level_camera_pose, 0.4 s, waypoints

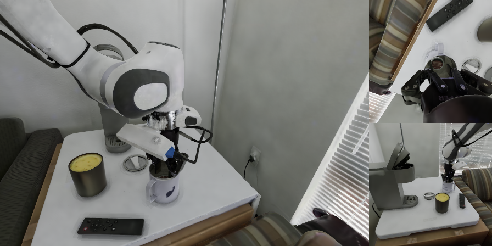R -40 363 388, 0 100 0, -84 0 55, 47. Camera 442, 2 45 89, 100 -5 0
R490591347500600500416500555047

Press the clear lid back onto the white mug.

R488573348500600500416500555047
